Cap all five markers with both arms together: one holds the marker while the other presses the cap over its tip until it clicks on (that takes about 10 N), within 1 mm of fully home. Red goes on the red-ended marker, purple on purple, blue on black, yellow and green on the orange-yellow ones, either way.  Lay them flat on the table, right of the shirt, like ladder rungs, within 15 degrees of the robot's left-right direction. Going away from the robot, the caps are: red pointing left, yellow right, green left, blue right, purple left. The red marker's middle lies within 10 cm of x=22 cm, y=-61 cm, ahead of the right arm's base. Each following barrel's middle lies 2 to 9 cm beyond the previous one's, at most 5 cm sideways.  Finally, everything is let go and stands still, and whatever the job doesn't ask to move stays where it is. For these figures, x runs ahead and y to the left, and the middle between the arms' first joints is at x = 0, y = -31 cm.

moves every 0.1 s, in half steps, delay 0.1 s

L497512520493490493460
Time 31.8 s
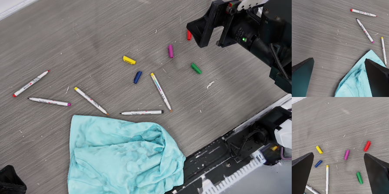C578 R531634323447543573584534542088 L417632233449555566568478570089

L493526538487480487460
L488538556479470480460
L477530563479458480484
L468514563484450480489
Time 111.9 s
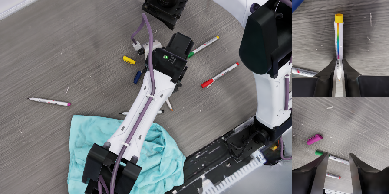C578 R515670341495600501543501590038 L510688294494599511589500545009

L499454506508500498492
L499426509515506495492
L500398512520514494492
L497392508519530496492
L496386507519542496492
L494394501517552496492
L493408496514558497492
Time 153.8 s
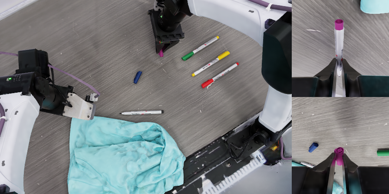C578 R505675323474596496593526525013 L431679281497600507480506402009

R445450452489474540490 L573450496515514498492
R445448449489474540490 L581444499518514497492
R446448447487474539490 L588440499519516496492
R447448446486474541490 L589440497520516494492
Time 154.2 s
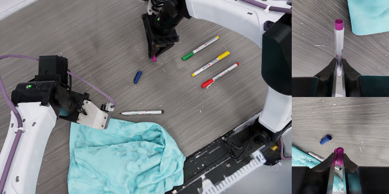C578 R499673317461591485585542532013 L444676277499600508470507405009

R458452457489480533490 L560446502518510494492
R458452457489478533490 L560448502518508494492
R458452455486478534490 L566450501516510493492
R452452449484474537490 L580450493516512493492
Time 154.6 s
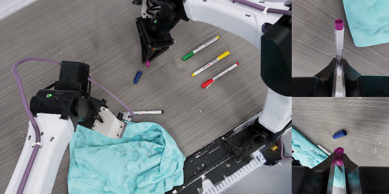C578 R494670313453585477577553536013 L454673274501599511463510407009

R458456457487478532490 L567452499515510495492
R457458456485478531490 L568450497514510492492
R452460456483476532490 L569450496514510492492
R447460453481474535490 L575448490514512492492
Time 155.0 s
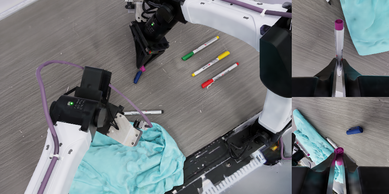C578 R491667308447579469569561538013 L464670273503599513457513411009

R440458448477472537490 L588444487514516492492
R438452445475470541490 L594444486514516490492
R445450452477472537490 L573450489511512490492
R441446447473470540490 L570450490511510490492
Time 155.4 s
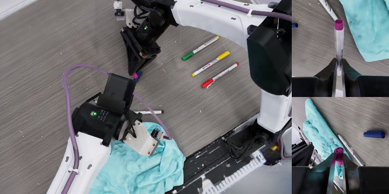C578 R484666302443568454556573539013 L479667269507599515447516417009

R443446443470468540490 L567448490511510490492
R454450450473472535490 L556446497513506491492
R459450444471472531490 L554442501514506490492
R467450447473474528490 L548438506514504490492
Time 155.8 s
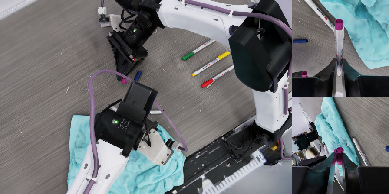C578 R477664297441556442542583537013 L487667266508599513442515420009

R468448449473476528490 L544438509514504490492
R477454457476480523490 L536440511514502490492
R483456459477484518490 L530446509513502491492
R485456464479486518490 L524448510513502491492
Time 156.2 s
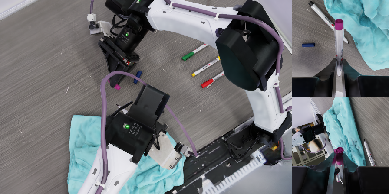C578 R473662293442547433532588534013 L491665265510599514441517421009

R485456464480486516490 L523446512513502491492
R483458466480486516490 L524446515513502491492
R489462469483488513490 L521446515513502491492
R491464469484488511490 L511450516513500491492
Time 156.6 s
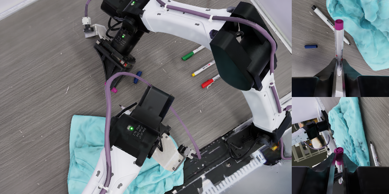C578 R471661291444542429527591532013 L493664265510598514440518422009

R494464468485488512490 L501454517511498493492
R495464471485490512490 L498456518511496493492
R495464474486492510490 L502456515511498493492
R497466479487494509490 L504456517511498493492
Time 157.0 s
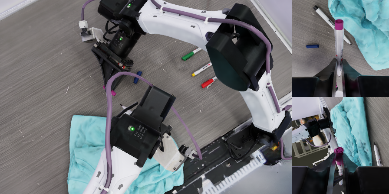C578 R471660289445541427525591532013 L493664265510598515440518422009

R499468483489494507490 L504456517511498493492
R498468485489494507490 L502456515511498493492
R498468485489494507490 L502456515511498493492
R497472486490496508490 L502458515511498493492
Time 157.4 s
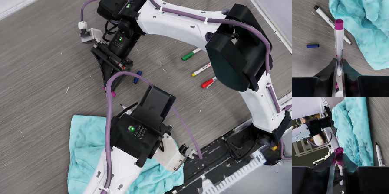C578 R471659288445539426524592531013 L493663265511598515440519422009

R500480488491496506490 L501466513509498494492
R500488493495498504490 L500482507
R501494498
L499508497
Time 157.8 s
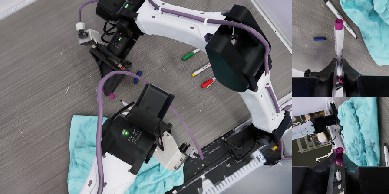C578 R470657287446535423521594527013 L493658267513597520441524423009

L499508497
L501508498
L500508500
L498508499
L498508499
L498508499
L498508499
L498508499
L500506500
L500506500
L501506498
L500506500
L500506500
L500506500
hold
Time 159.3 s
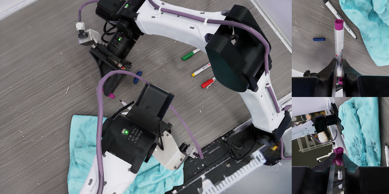C578 R471656286446534423521594527013 L493658267513597519441523423009

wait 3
L496500500
R500502500 L493500500501500503492
R502504501 L489500503
R502504501504500500490 L488500504
R503504499 L485500505
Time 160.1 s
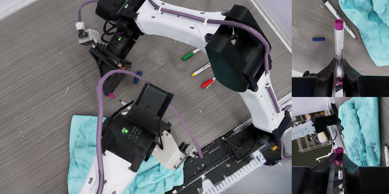C578 R470656287446534423520594527013 L493658267513597519442523422009

R504504498 L487498506
R504502498 L488498504501500503492
R506502499500498500490 L491498504
R507500497 L492498505
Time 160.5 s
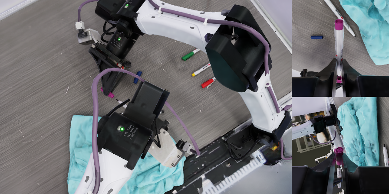C578 R470657287445535424520594529013 L491658268513597519443523421009

R507500497 L492498505
R506498494 L491498506
R506498494 L491498506
R505498496 L491496506503504502492
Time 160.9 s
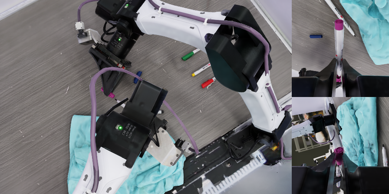C578 R470657287446535424519594529013 L490659268512597519444523421009

R504498498 L493496507
R502498497 L494496506
L496496507
L494496506
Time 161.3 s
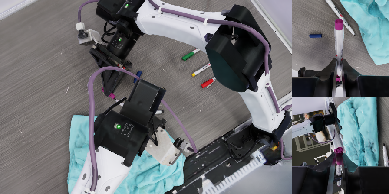C578 R471657286446535423520594529013 L490659268513597519443523421009

L494496506
L494496506
L495496504
L495496504
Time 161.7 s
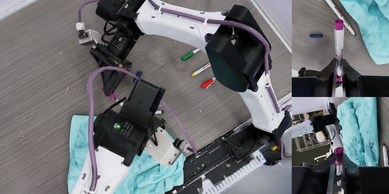C578 R471657286446535423520594529013 L490659269513597519442523422009

L495496504
L495496504
L495496504
L495496504
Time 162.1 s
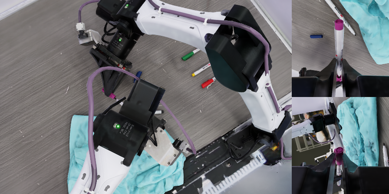C578 R471657286446535423520594529013 L490659269513597519442523422009

L498496503
L498496503
L498496503
L498496503
L499496502
L500496500
hold
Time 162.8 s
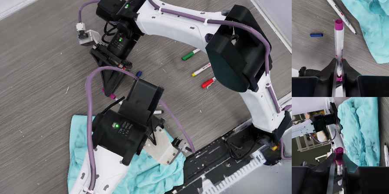C578 R471657286446534423520594528013 L489659269512597520442523422009

L504496498
L504498498
L504498498
L504498498
L504498498
L504498498
L504498498
R499502497 L496498500500498500492
R500500493501498503490 L487498501
R499500487501496503490 L479498503500496500492
R497500486501494503490 L472498506
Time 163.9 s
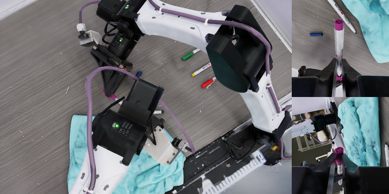C578 R471657286446534423520594528013 L489659269512597520442523422009

R496500483502494504490 L467498508499494502492
R496500483500494504490 L465498507499494502492
R497500489 L464496508501494506492
R498500492 L459494512505492510492
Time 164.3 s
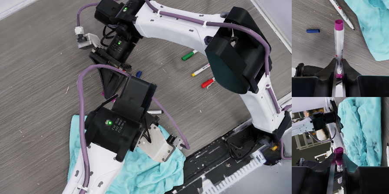C578 R471657284448534422519594529013 L485659271511597520444522421009

R506502487495496497490 L443492516507488519492
R512504481492496490490 L429488519510484525492
R520504472489496484490 L414484524513482532492
R527504465485496479490 L397480530516478538492
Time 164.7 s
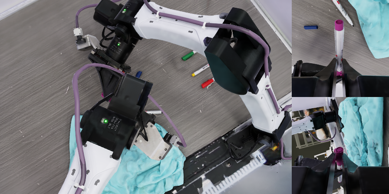C578 R471656283448534421517594529013 L484659271509597520444522420009

R530502460483494475490 L388474536518476542492
R534502457480494471490 L379470540522474544492
R534502457480494471490 L380470541522474544492
R535502456479494470490 L379468542522474544492
R534502457479494470490 L380470541522474544492
R534502457479494470490 L380470541522474544492
R522502472487496480490 L408478530517480534492
R515504483491498487490 L433486520510486525492
R510504487494498491490 L443488516508488521492
R507504493495498492490 L459490512507490516492
R507504497497500493490 L471492508505494510492
R503502499498500496490 L482492506503496507492
R503502502 L491494504502496504492
R502502504499500497490 L497494501502498501492
R500502504 L503496499501500498492
R500502504500500500490 L508496498
R499500506 L514496497500502496492
R497502505 L514496497
R497500508 L515496495
R498502511500502500490 L519496496
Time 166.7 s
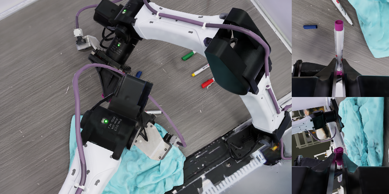C578 R471656283449534421518594529013 L483659271509597520444522420009

R498500511 L518496494
R497500512 L517496496
R495500511 L517496496
R495502511 L515496498
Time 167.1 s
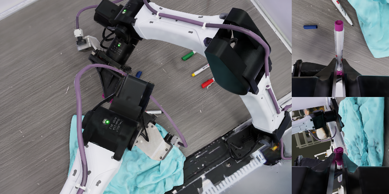C578 R471656282449534421518594528013 L484659271508597521444522420009

R495502511 L515496498
R495502511 L515496498499502494492
R495502511 L514498497499502494492
R495502511 L514498497499502494492
R495500511 L514498497499502494492
R495500511 L514498497
R494502510 L511498497
R495502508 L512500496
R495504508 L510500495
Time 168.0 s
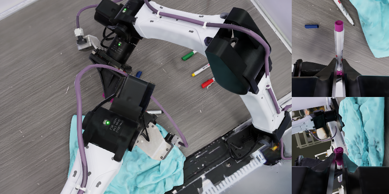C578 R472656283449534421518594528013 L484658271509597522444523420009

R493504507 L510502495
R493504507 L510502495
R493504507 L510502495498502496517
R493506507 L510502495498502496517
R493504507 L510502495498502496515
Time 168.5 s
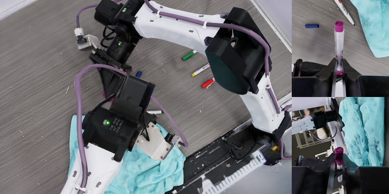C578 R471656284448534421518594528013 L485658271510597521444523420017

R499508497 L493500500
R504512486497498493490 L476500508501496506500
R506510483497498493490 L471500508501494506500
R505508484498498496490 L474500507501496506500
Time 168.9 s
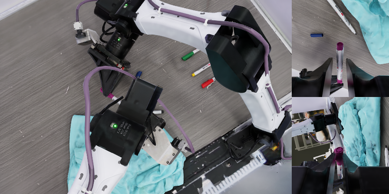C578 R470656286446534423517594529013 L488658269514597520443524421025

R506506487 L482500506501498506500
R507506488 L489498503
R505502492 L490476496501496506500
R503498495 L491454492500492504500
